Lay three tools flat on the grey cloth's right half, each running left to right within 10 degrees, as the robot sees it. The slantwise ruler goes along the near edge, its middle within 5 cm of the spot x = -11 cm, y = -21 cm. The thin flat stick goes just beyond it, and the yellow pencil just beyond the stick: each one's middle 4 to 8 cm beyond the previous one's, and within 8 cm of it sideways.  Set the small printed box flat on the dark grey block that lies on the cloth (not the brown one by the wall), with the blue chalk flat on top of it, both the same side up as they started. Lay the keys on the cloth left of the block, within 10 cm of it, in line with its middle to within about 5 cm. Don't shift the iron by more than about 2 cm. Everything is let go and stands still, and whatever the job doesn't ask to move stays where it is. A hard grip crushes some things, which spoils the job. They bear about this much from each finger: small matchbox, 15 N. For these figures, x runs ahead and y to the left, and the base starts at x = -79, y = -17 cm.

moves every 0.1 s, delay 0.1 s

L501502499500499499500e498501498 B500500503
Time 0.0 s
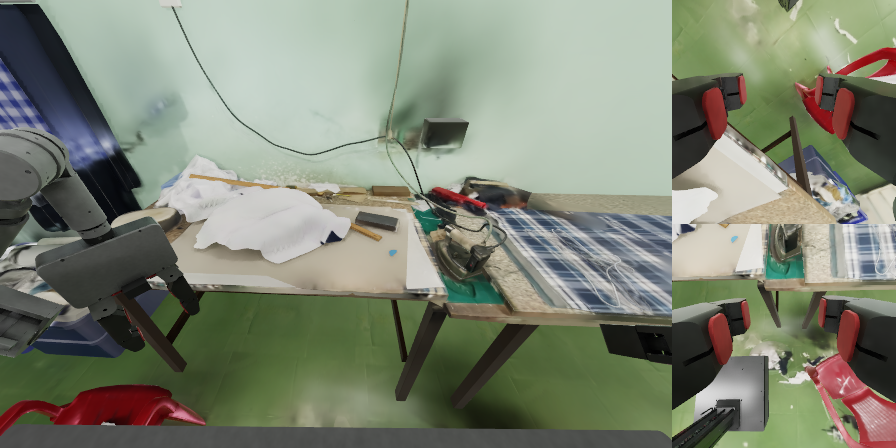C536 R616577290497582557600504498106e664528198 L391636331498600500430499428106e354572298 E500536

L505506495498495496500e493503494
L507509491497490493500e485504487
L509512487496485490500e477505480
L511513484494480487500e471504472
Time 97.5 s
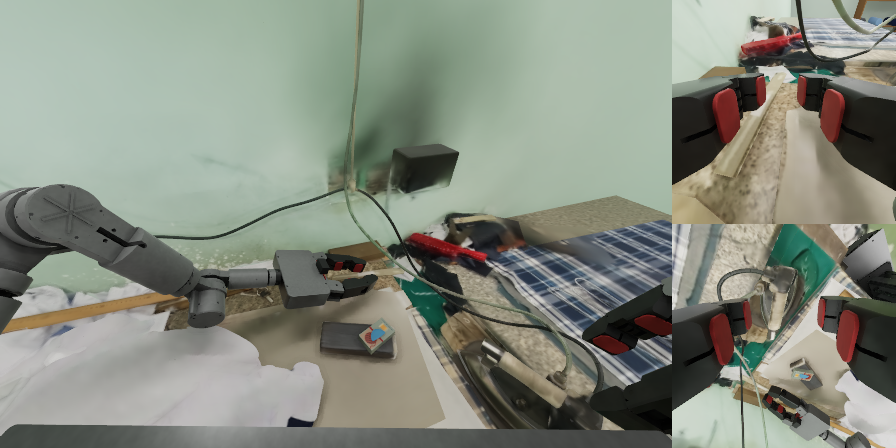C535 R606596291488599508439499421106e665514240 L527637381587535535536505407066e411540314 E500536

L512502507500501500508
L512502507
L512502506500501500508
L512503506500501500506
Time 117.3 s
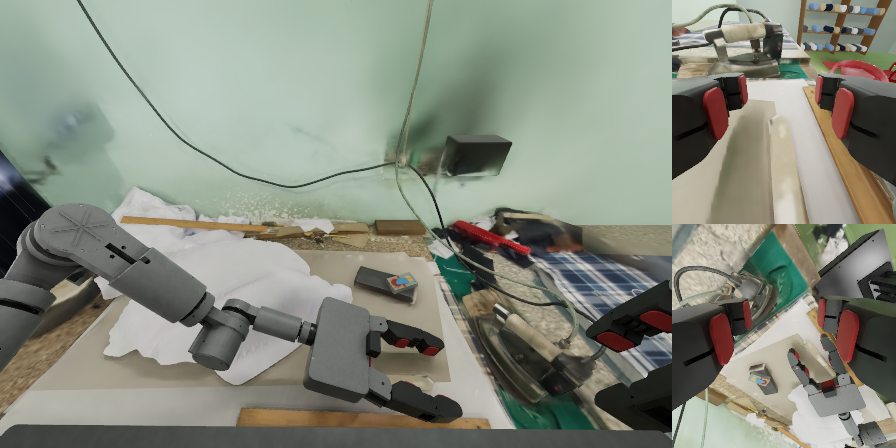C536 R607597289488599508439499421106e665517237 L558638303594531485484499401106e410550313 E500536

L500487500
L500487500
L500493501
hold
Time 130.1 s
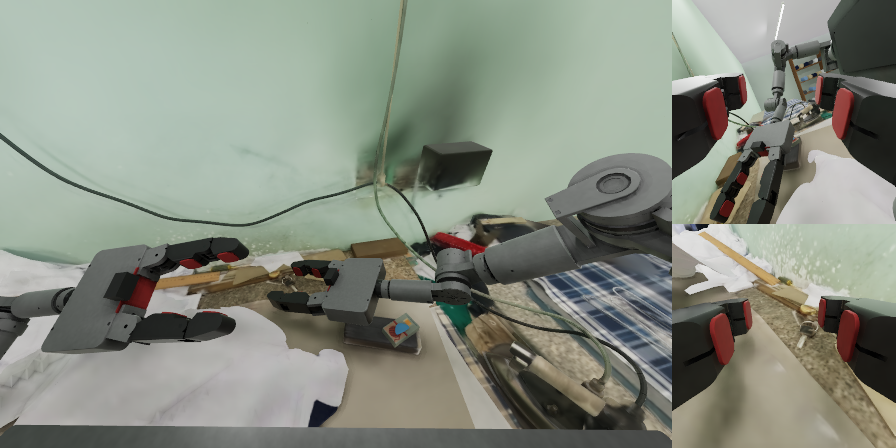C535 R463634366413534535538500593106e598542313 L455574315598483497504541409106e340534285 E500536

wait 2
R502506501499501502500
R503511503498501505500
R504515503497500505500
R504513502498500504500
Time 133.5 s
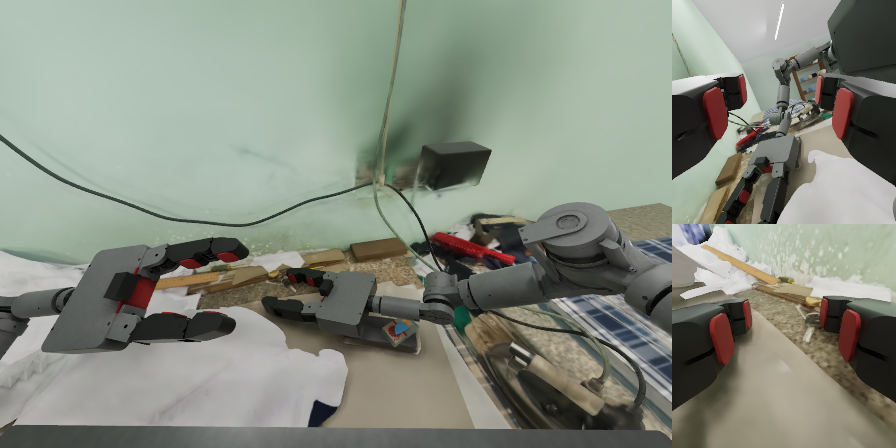C535 R457642367410525535538506592106e601564315 L455574315598483497504541409106e340534285 E500536

R501502502
R501501502
hold
hold
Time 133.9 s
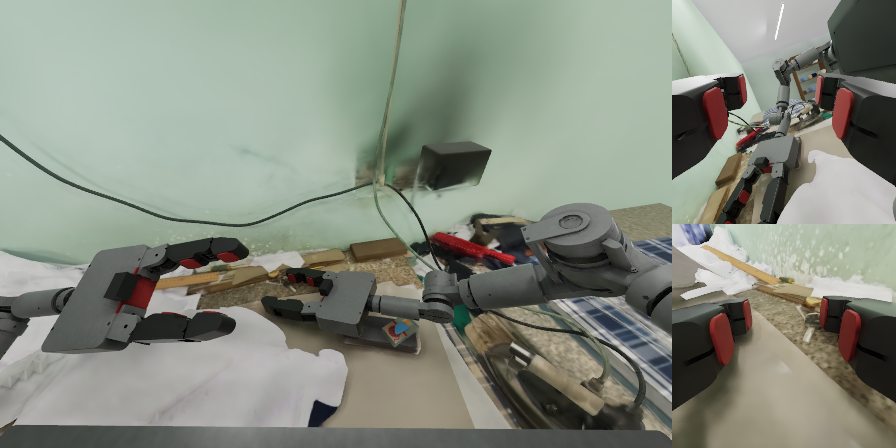C535 R457642367410525535538507592106e601564314 L455574315598483497504541409106e340534285 E500536

R501502501
R501502501
hold
hold
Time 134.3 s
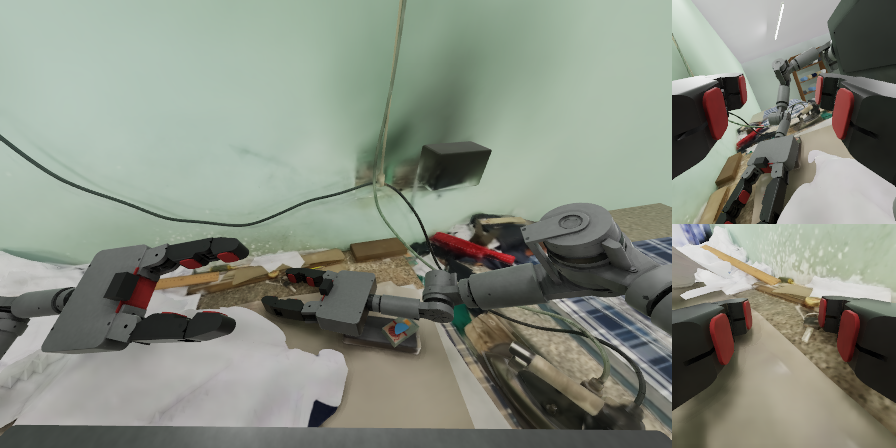C535 R457642367410525535538506592106e601564314 L455574315598483497504541409106e340534285 E500536

hold
hold
R500502499
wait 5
R498500498
R495499496
R495500495
R495501494
R496501495
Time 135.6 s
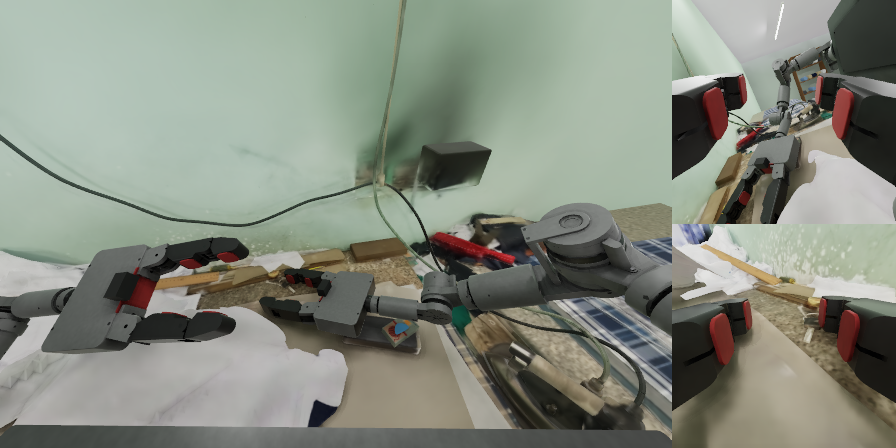C535 R455642366410525536538507592106e601565314 L455574315598483497504541409106e340534285 E500536

R497501496
R498500497
Re504505499
R502497505e504501500
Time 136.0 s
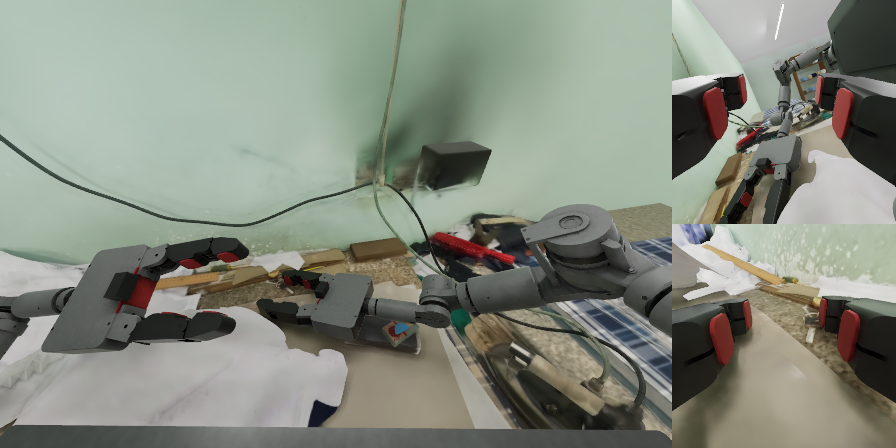C535 R454642364410525535538507592106e601565314 L455574315598483497504541409106e340534285 E500536

R505495510
R504496508
R502498507502500500488
R502499508503500500488
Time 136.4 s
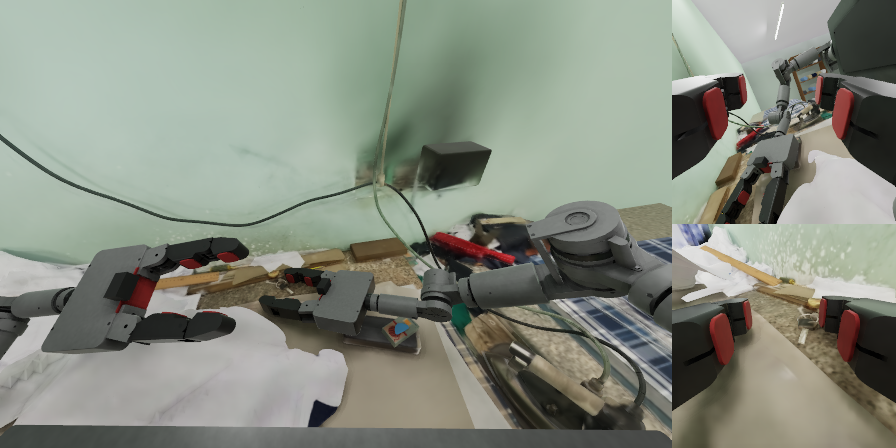C535 R456641368410525536538507592089e602564314 L455574315598483497504541409106e340534285 E500536

R502498510503500500507
R502500507502500500500
R501500506502500501478
R501501506502500501479
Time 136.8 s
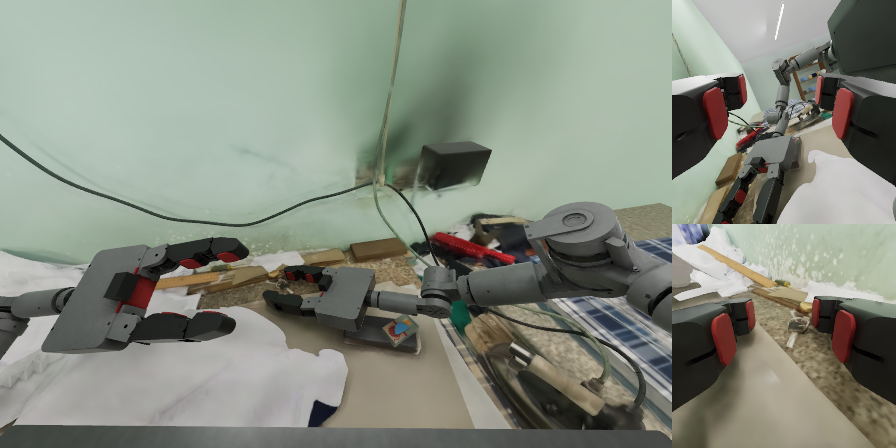C535 R456641371410523537538504592070e601565314 L455574315598483497504541409106e340534285 E500536

R501502506
R500502505501500500500
R500501505
R500501504501500500500
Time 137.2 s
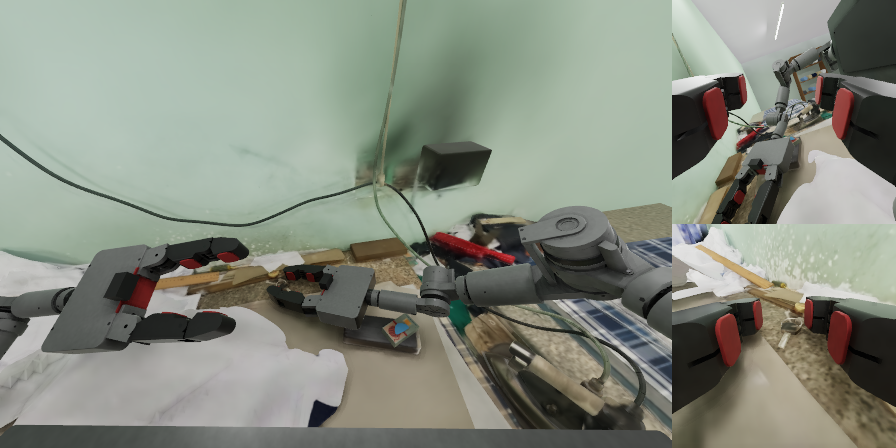C535 R457641373410523537539502592070e600566314 L455574315598483497504541409106e340534285 E500536

R500501504
R500503503501500501500
R500503502e501509499
R500503501
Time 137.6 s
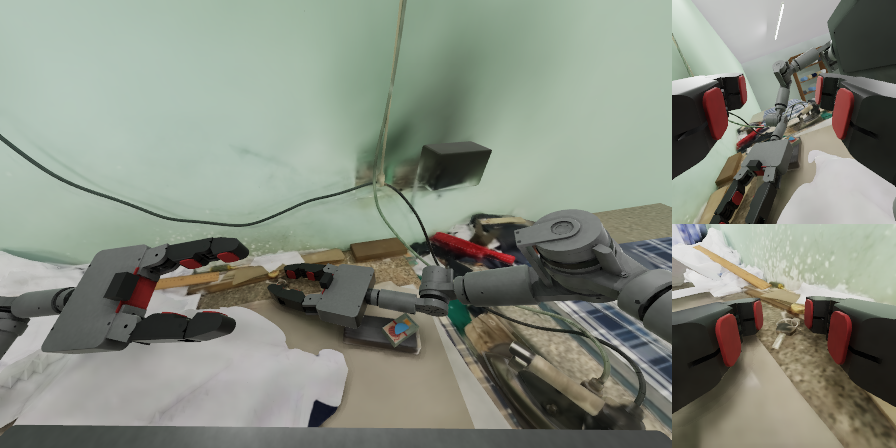C535 R456642374410521537538501592071e600568314 L455574315598483497504541409106e340534285 E500536

R500502502501500500500
R500502502
R500502501
R500502501
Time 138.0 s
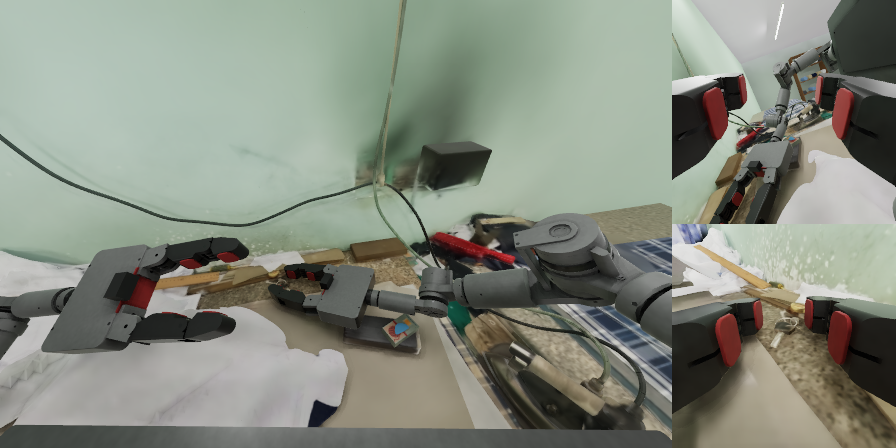C535 R457642375410521538538500592071e600569314 L455574315598483497504541409106e340534285 E500536

R500502501
R500502500
R500503500
R500503500
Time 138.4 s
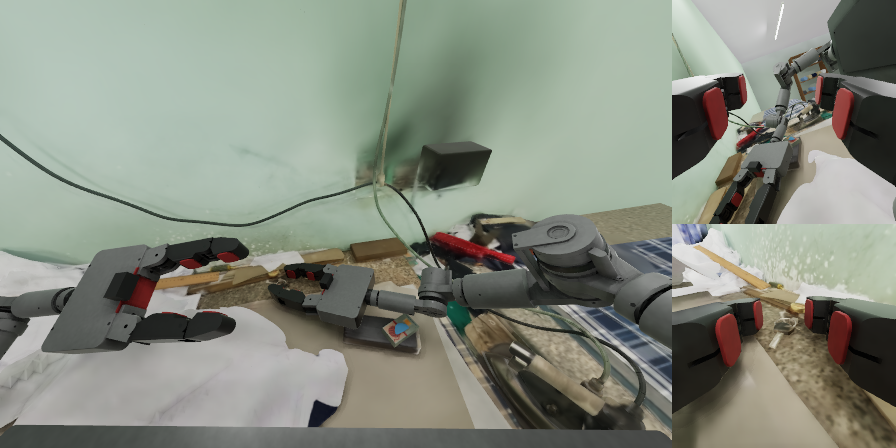C535 R456642375410520538538500592071e600570314 L455574315598483497504541409106e340534285 E500536

R500504500e502507499
R500503500e503507499
R500503500
R501504500
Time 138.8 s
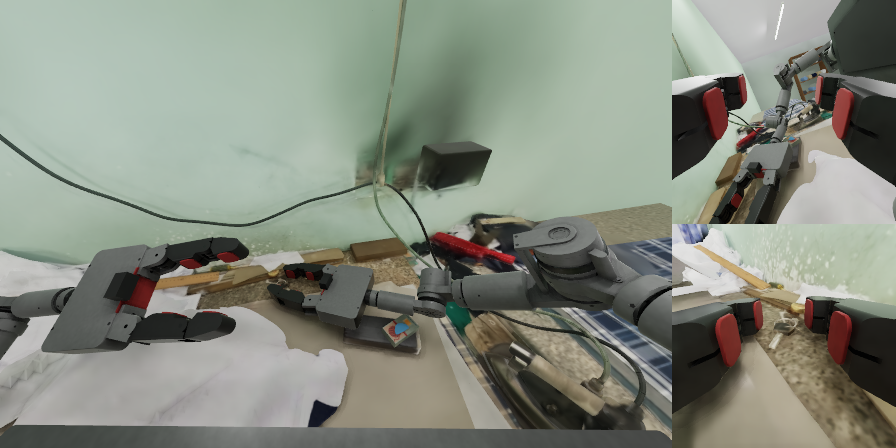C535 R456642376409520538538499592071e600571314 L455574315598483497504541409106e340534285 E500536

R501504500
R501503500
R500503500
R500503500
R501502499
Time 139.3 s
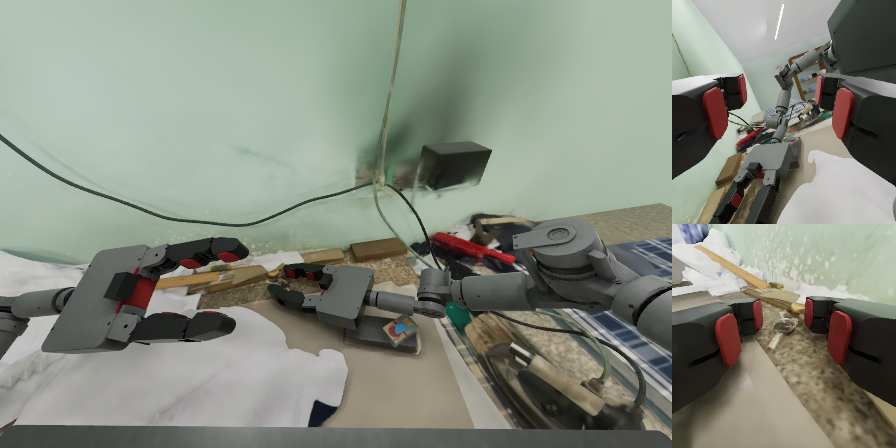C535 R456643376409519538538499592071e600572313 L455574315598483497504541409106e340534285 E500536

R501502499
R501503500
R501503501
R501502501
R500502500
R500502499
R501502499
R501503500
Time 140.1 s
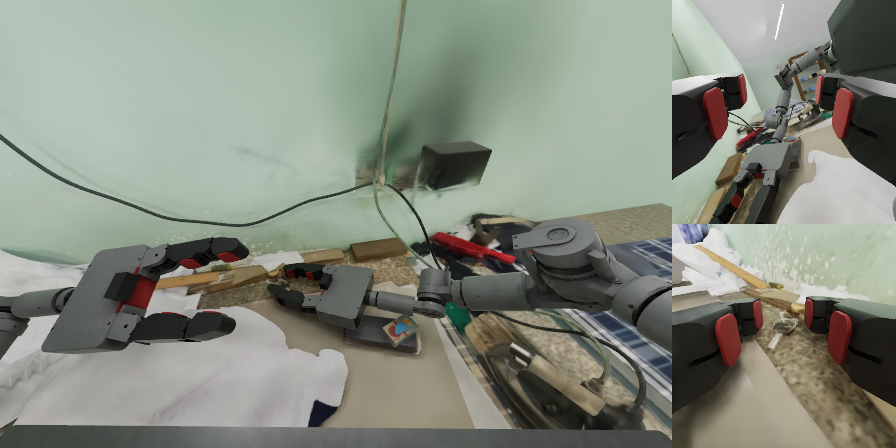C535 R456643376409519538538499592071e600572313 L455574315598483497504541409106e340534285 E500536

R501503500
R501502500
R501501500
R502500499
R502500499499500501460
R501501500499500501460
R501502500500500500481
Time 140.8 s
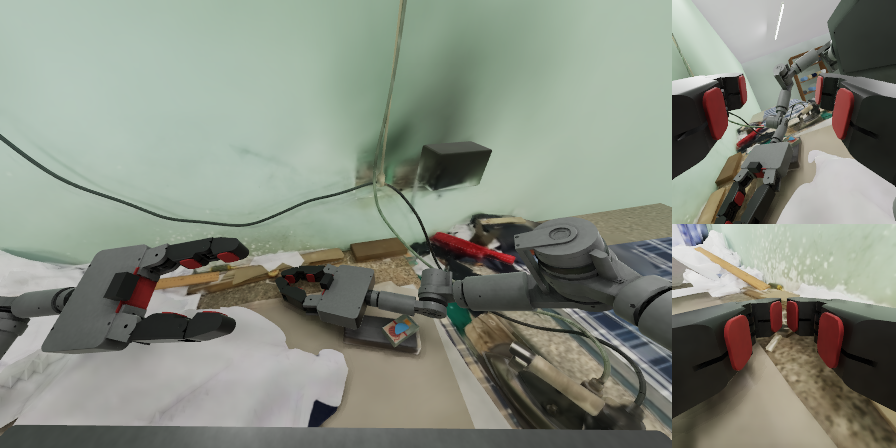C535 R457642376409519538538501592031e601572314 L455574315598483497504541409106e340534285 E500536

R501502500500500499471
hold
hold
hold
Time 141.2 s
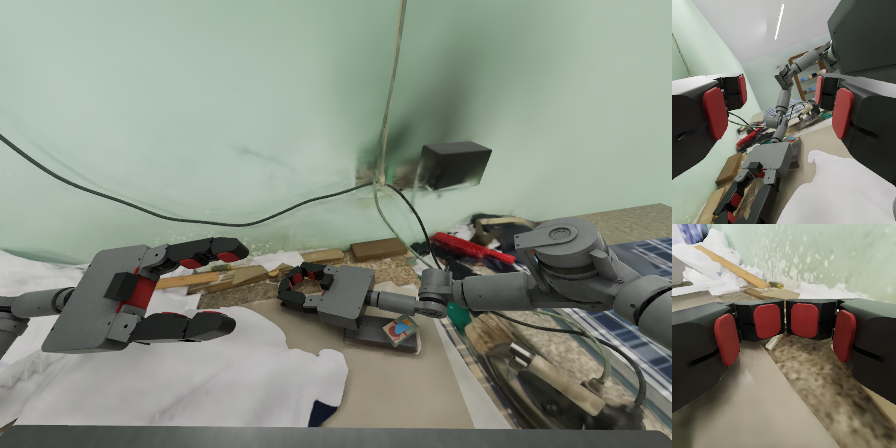C535 R457643375409520538538500592001e601571314 L455574315598483497504541409106e340534285 E500536

hold
hold
R500494500
R500488500
R500488501
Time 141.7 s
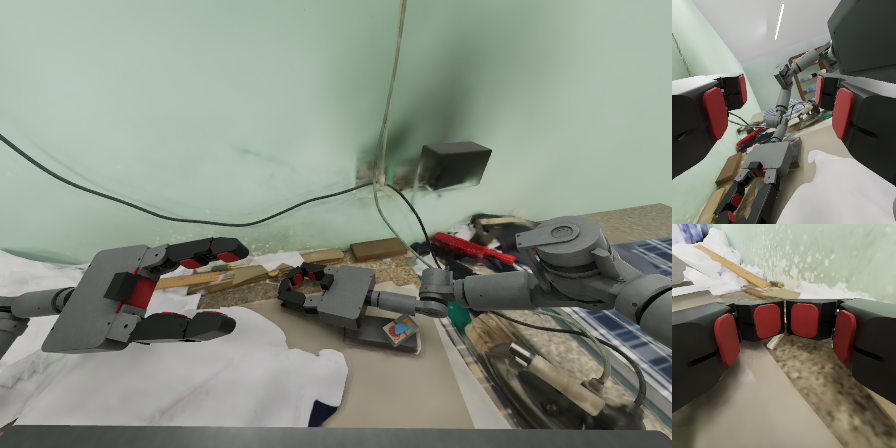C535 R457642375410521537538501592001e602570314 L455574315598483497504541409106e340534285 E500536

R501488498500500499500
R502487495499500498500
R503487496499500497500
R504486496500500497500
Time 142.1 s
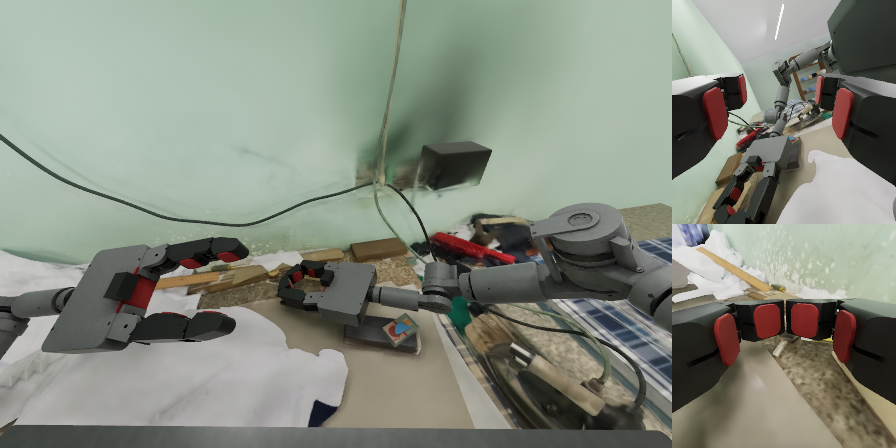C535 R458637373410524537538502592001e604564314 L455574315598483497504541409106e340534285 E500536

R503488497
R503489496500500498500
R504489494499500497500
R505487494499500497500
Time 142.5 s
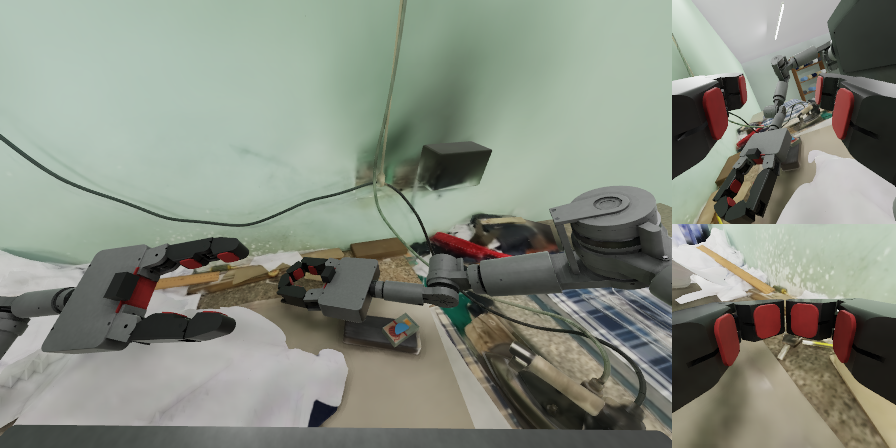C535 R459633371411527537538501592001e607557314 L455574315598483497504541409106e340534285 E500536

R505487494499500497500
R503492497
R501496500
hold
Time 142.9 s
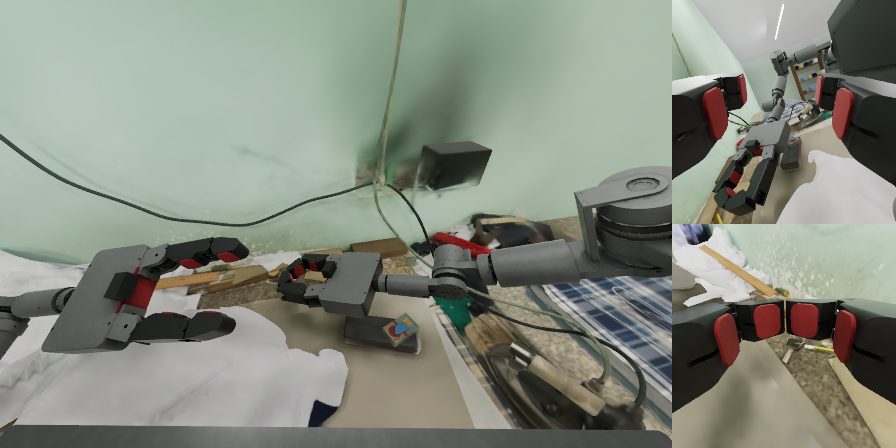C535 R460629369412530536538501592001e609552314 L455574315598483497504541409106e340534285 E500536

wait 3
R503503496498500500540
R506506492495500501540
R508507490494500502540
R505504494497500502540
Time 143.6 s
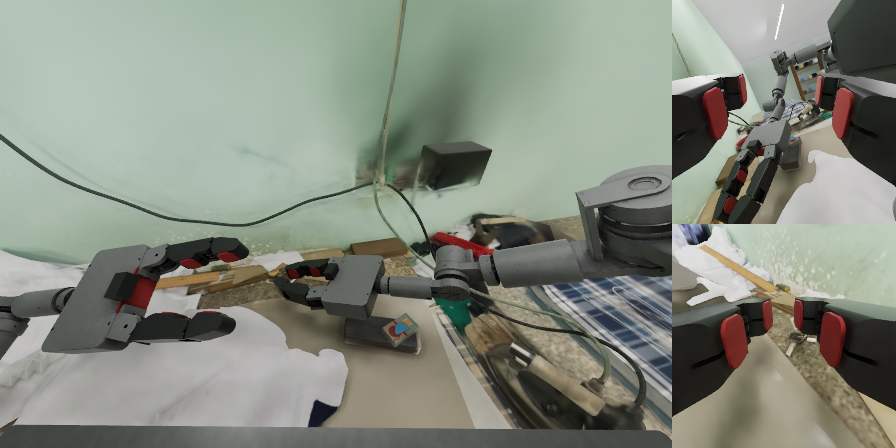C535 R463631367411531535539507592056e611552313 L455574315598483497504541409106e340534285 E500536

R504505495500500501540
R505507493500500500536
R505507493500500500525
R505507493500500500509
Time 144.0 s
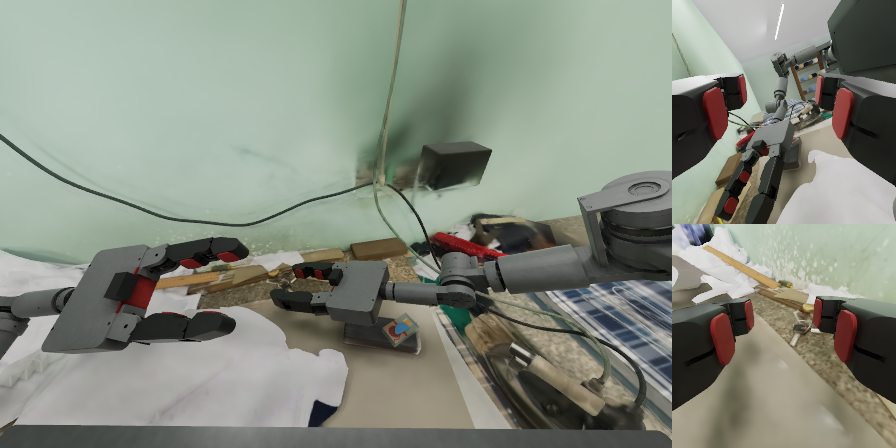C535 R465634364411531535538507592105e613554313 L455574315598483497504541409106e340534285 E500536

R503504496
R501505499
R500507500
R499508499
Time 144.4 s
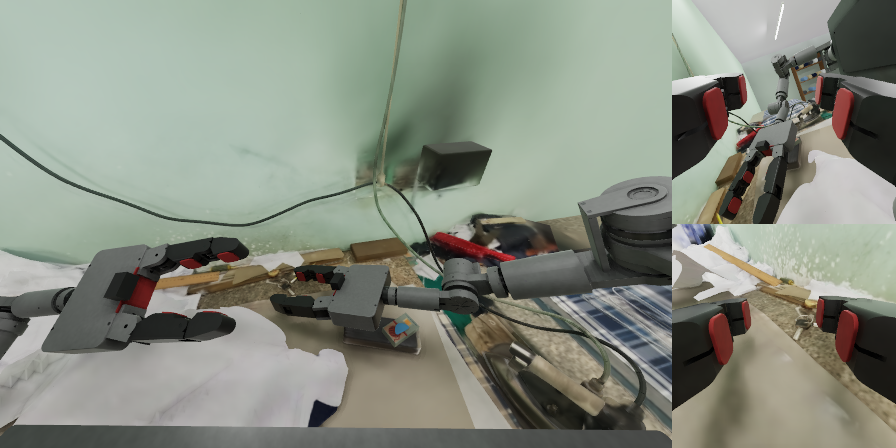C535 R465635363411530535539508592105e614556313 L455574315598483497504541409106e340534285 E500536

R500507500
R500504500
R500503500
R500505500
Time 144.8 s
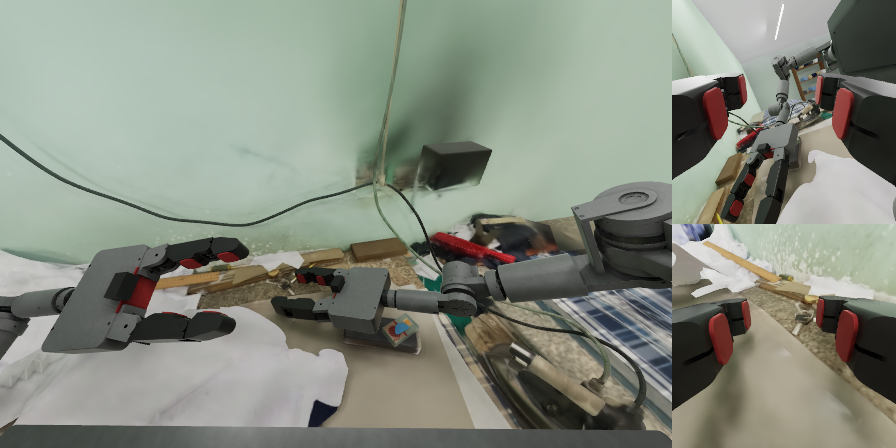C535 R465638363411530535538508592105e614558313 L455574315598483497504541409106e340534285 E500536

R500505500
R500505500
R499504500
R500503500
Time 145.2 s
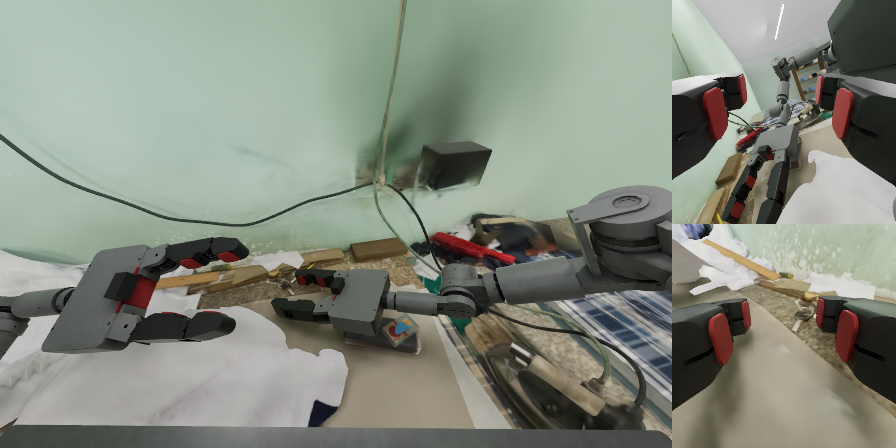C535 R466640363411531535538508592105e613559313 L455574315598483497504541409106e340534285 E500536

R500503499
R500503499
R500503500
R499503500
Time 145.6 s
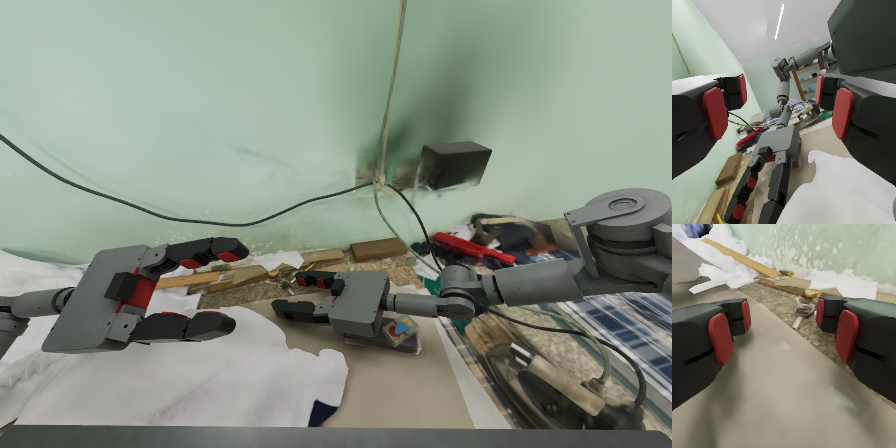C535 R466641363411530535538508592105e613560313 L455574315598483497504541409106e340534285 E500536

R499503500
R500503500
R500502500
hold
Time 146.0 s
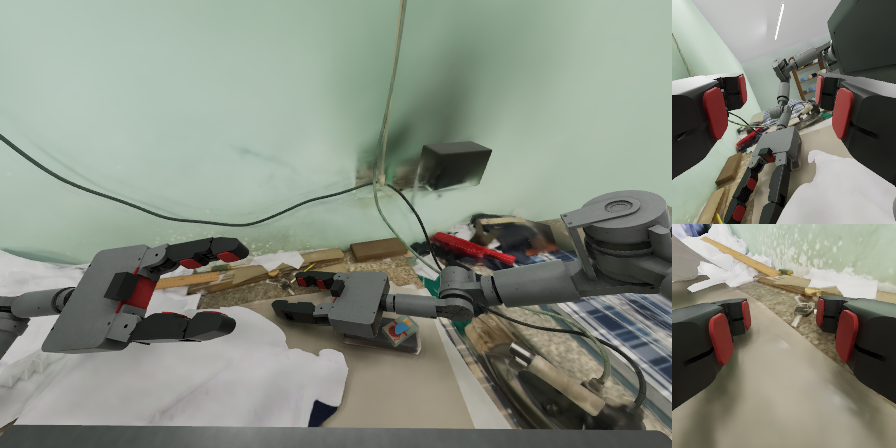C535 R465642363411530535538508592105e613561313 L455574315598483497504541409106e340534285 E500536

R500502499
R500503500
R500503500
R500502500
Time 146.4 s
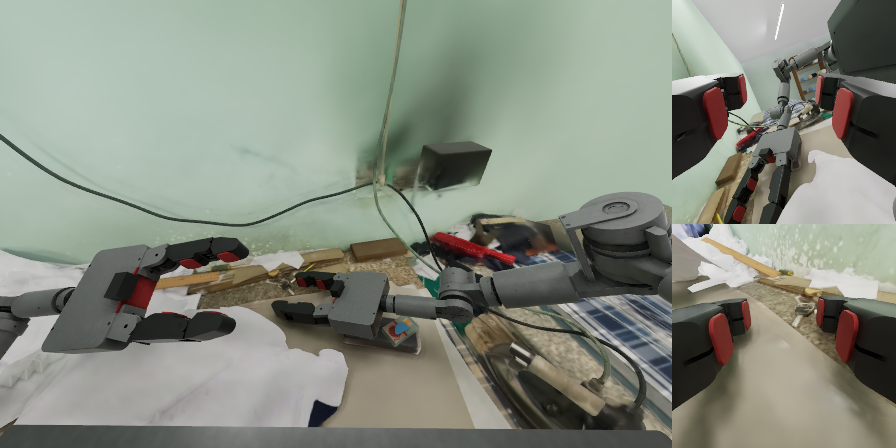C535 R465642363411530535538507592106e613562313 L455574315598483497504541409106e340534285 E500536

R500503500
R500502500
hold
hold
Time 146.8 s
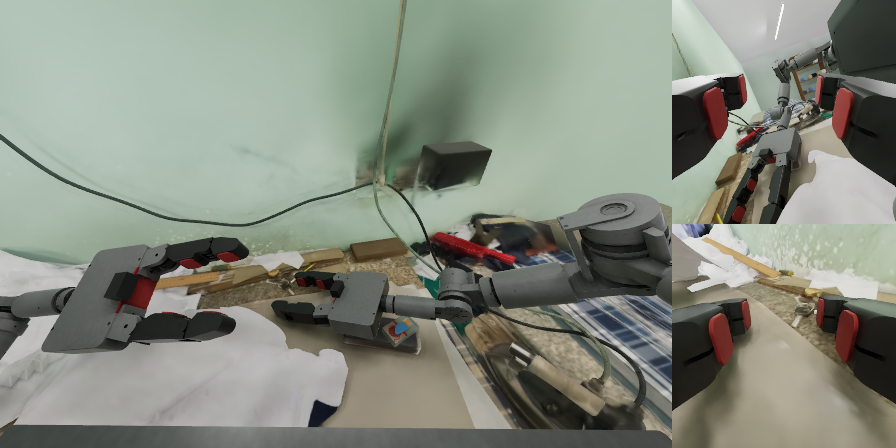C535 R465642363411529535538507592106e612562314 L455574315598483497504541409106e340534285 E500536

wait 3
R494501498
R488501496
R492501497
R492501498
R488500497
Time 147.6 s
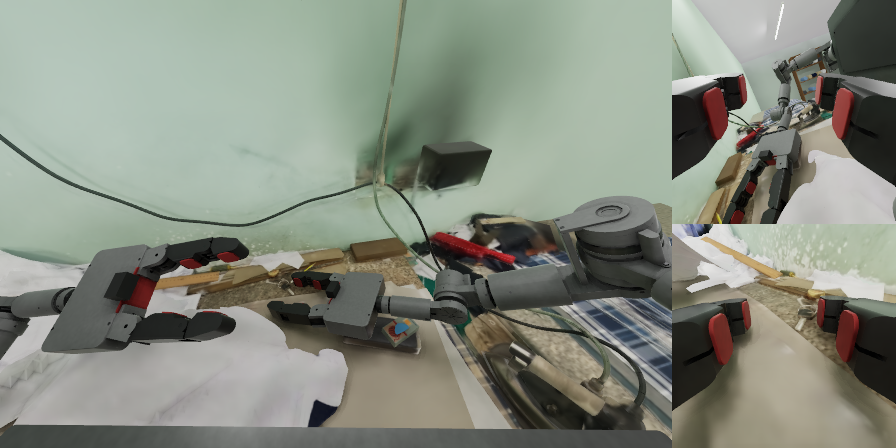C535 R462642363411529535538506592106e610564314 L455574315598483497504541409106e340534285 E500536

R492501498
R492501497500498500500
R500500500500500500500 B500500500
R500500500500500500500
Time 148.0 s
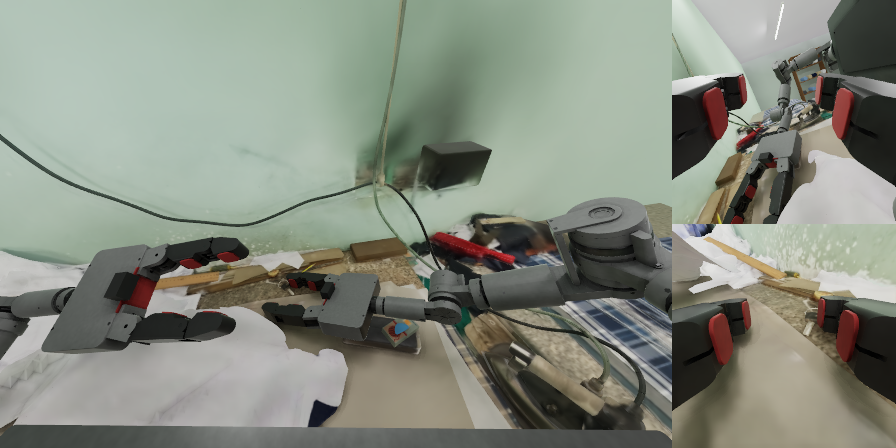C535 R459642362411529534537507593106e609564314 L455574315598483497504541409106e340534285 E500536

R500504501
R498501499
hold
hold
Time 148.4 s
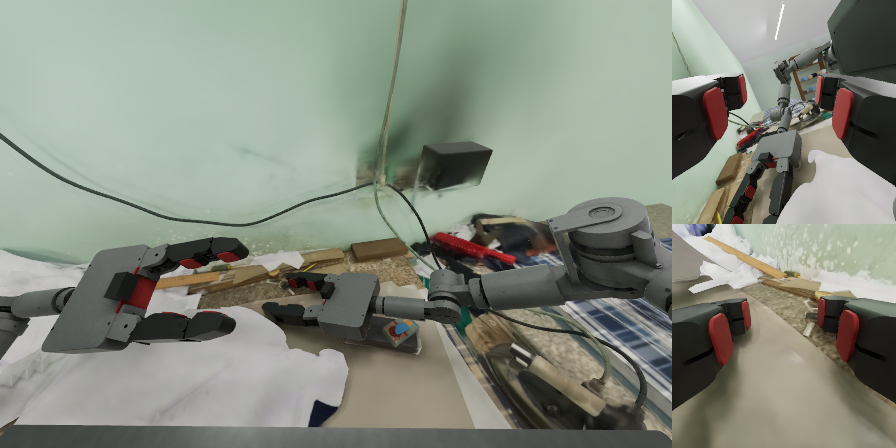C535 R459642362411529534537506593106e608563314 L455574315598483497504541409106e340534286 E500536

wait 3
R496499499500499500500
R492499497499497500500
R489500494499495500500
R488499494500493500500
R488500493501492500500
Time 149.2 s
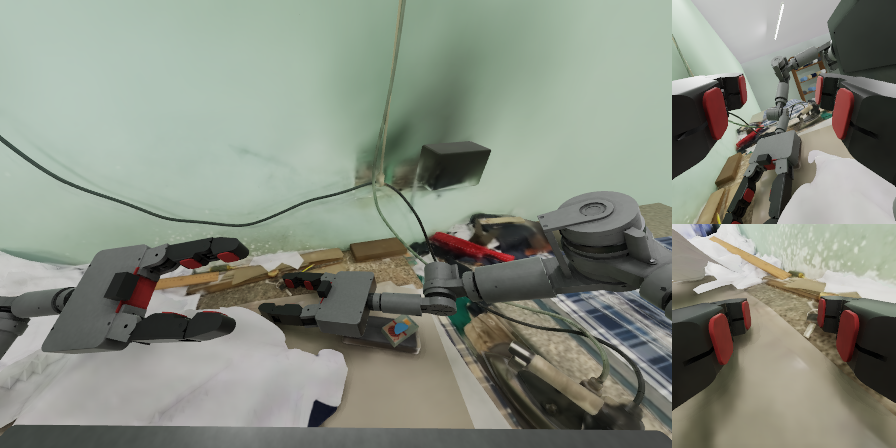C535 R455642361409530528531507595106e601560314 L455574315598483497504541409106e340534285 E500536

R487501492500492500500
R487501494500493500500
R488499495500493500500
R500500500500500500500
